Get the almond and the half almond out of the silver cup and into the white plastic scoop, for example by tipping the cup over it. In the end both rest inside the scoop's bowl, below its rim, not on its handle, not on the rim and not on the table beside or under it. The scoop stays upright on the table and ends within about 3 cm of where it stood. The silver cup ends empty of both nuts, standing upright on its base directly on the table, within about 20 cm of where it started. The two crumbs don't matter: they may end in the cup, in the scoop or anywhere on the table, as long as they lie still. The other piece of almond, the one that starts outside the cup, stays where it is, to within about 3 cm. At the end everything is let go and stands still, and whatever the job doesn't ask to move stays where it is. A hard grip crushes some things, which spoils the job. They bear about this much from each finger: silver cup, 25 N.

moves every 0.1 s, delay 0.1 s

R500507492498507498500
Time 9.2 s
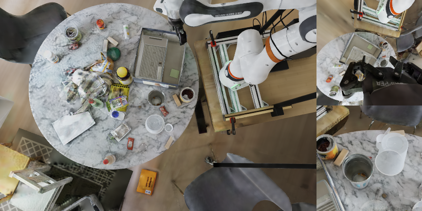C582 R526754362513597480532476408088e632674348

R501515483496515495500
R501522476495521493500
R500526473494524493500
R499526472494526493500
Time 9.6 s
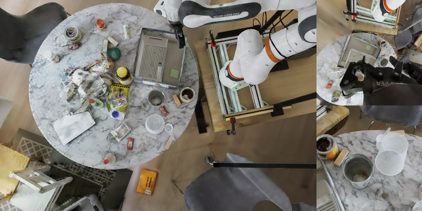C582 R526758358515596475519472406088e631673348

R499526472494527493500
R499524473494527493500
R499524474494527493500
R499523475495527493500
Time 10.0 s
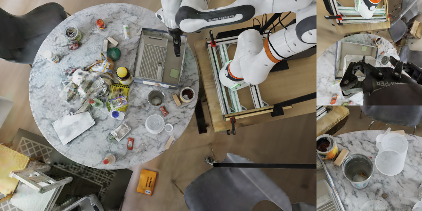C582 R526765350516592465494466406088e629673347

R498523475495527493500
R498522475494527493460
R498522476494527492460
R498522477494528492460
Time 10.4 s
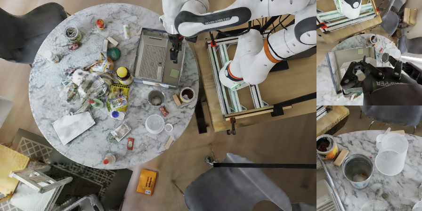C582 R526772343513589456468462413080e628672346

R498522477494528492465
R498521478495527492475
R498520478495527492485
R498520479495527492495
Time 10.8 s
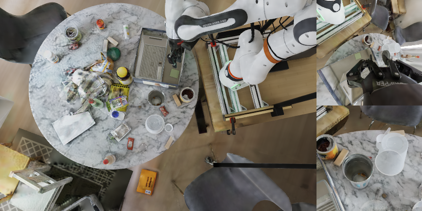C582 R525778337508585448444461427042e627672345

R497519480494528492500
R497519481494528492500
R497519481494527492500
R497518482494527492500
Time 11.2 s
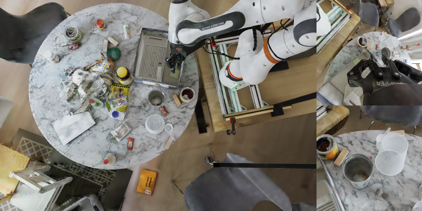C582 R524783331500581442425462446040e627672345

R497518483495527492500
R497517484495527492500
R497517484495527492500
R497516484494527492500
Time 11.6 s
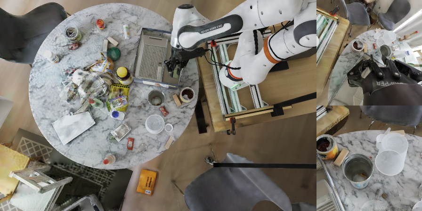C582 R522789326491578439411466469040e627672344

R497515484494527492500
R497515484494527491500
R496514483494527491500
R496514483494527491500
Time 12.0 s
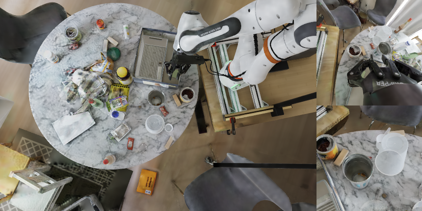C582 R521793323481575437404472495040e626672344

R496513484494526492500
R498510488496519494500
R498509490496517494500e498499496
R498508492497516494500e497499495
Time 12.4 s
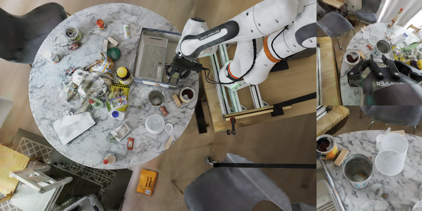C582 R520797319472573438404478518040e626672344

R497508492497517494500
R498507495498513495500
R499507494497513495500
R498507494497514495500
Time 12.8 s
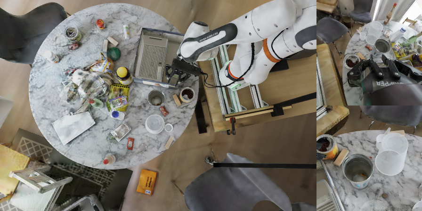C582 R519799317466573440407483532040e625671343

R498508492497515494500
R499507493498512495500
R500505494498508496500
R500503496499505497500
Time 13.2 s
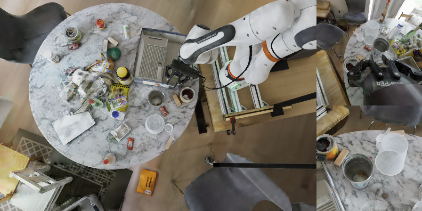C582 R518800316462572442411488543040e623671343

R501502497500504498500
R500501497500503499500
R500501497
R501501497
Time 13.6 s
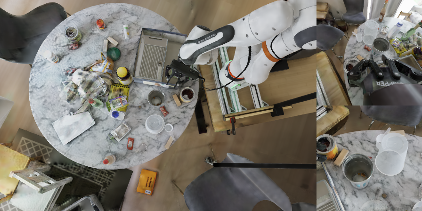C582 R518801316462572443412489546040e623671343

R501501498
hold
hold
hold
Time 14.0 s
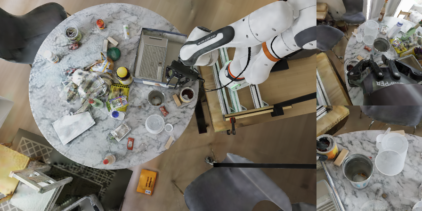C582 R518801315461573443412490547040e622671343

hold
R494503487496503502500
R487506474493505504500
R487508474493504505500
R482513471493504506500
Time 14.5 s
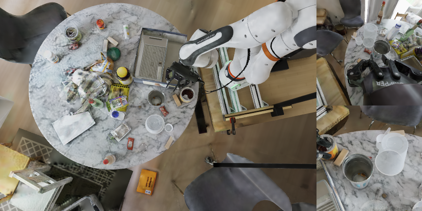C582 R517801311457569441415491551040e620671343

R476515470491505507500
R477512474492504507500
R476515476494502506500
R475515479496502505500
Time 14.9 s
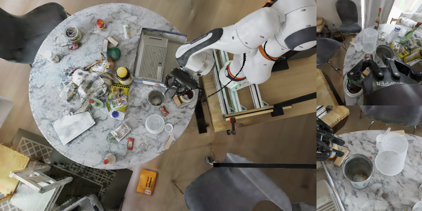C582 R514805302450562439419492558040e610670341

R476512481497501505500
R478512483498500504500
R480512486499499504500
R482510488500498504500
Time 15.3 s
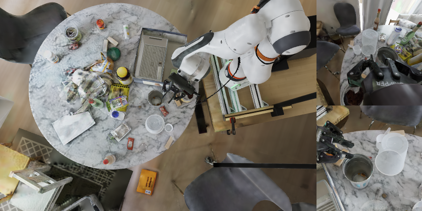C582 R510808297448559438421493560040e601670337

R483509490500498504500
R484507492500498504500
R485507493500499504500
R485506494500499504500
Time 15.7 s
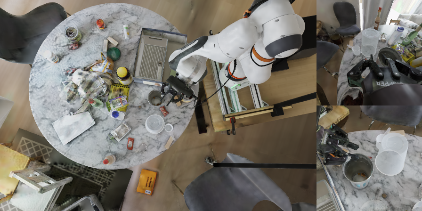C582 R508811294448559438420492560040e595671335

R486506494500499504500
R487504495500499503500
R488502497499499503500
R489500498499498504500
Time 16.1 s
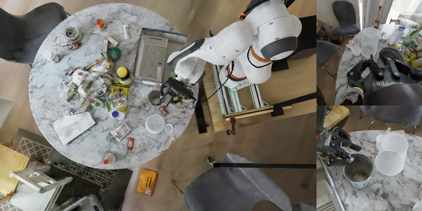C582 R507814293448559439420492560040e591672334

R490499499499499504500
R490498500500499504500
R490497500500499504500
R491498501500499503500
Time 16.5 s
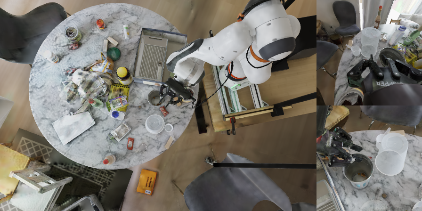C582 R506814292448559438420492560040e590672334

R493499502
R496500503
R498500504
R499500503
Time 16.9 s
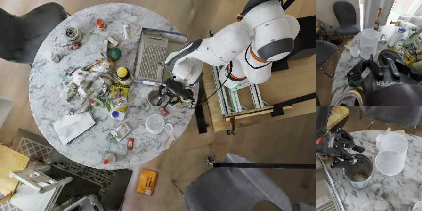C582 R505813292447558438420490559040e589672333

R500499502
hold
hold
hold
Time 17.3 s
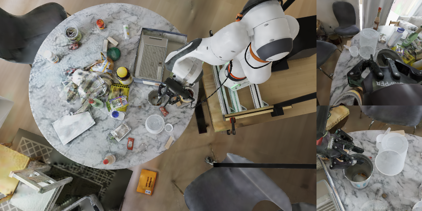C582 R504814293447557438420490559040e589672333

R501499500500500500483
R501499500500500500483
R501499500500500500486
hold
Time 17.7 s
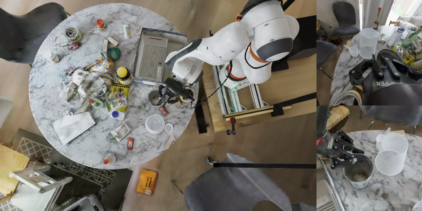C582 R504814293447557438420490559024e589672334

hold
hold
hold
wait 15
R500500500500500500485
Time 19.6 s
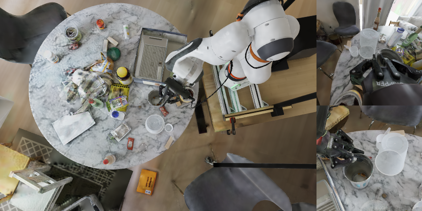C582 R504813293447557438420490559022e589672334

R500500500500500500485
R500500500500500500489
hold
hold
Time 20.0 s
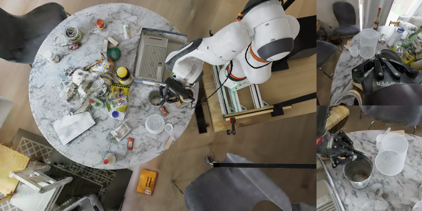C582 R504813293447557438420490559007e590672334

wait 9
R500494500
R500488500
R500482500
R501478499
R502483498
R504488498
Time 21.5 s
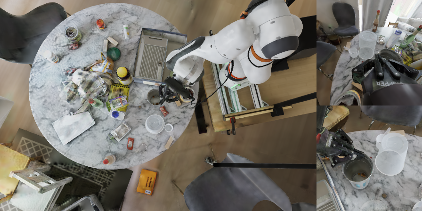C582 R503809293446557438421489560007e593671335

R505495497
R505499497
R504501497
R503501497
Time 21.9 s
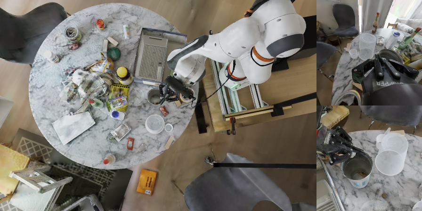C582 R504807293445556438421488560007e596671336

R502500497
R501500498
R500499498
hold
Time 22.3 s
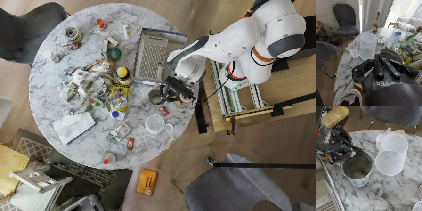C582 R505807293446557438420490559007e597671336

hold
hold
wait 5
R501492500
R503484499
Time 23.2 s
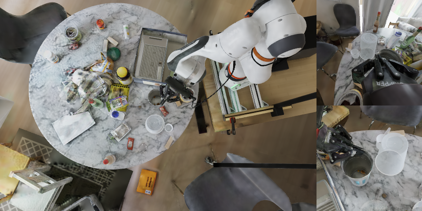C582 R505807292447557438420490559007e598670336

R509478496504497498500
R516475494508494496500
R522477490513491494500
R525480487515490494500
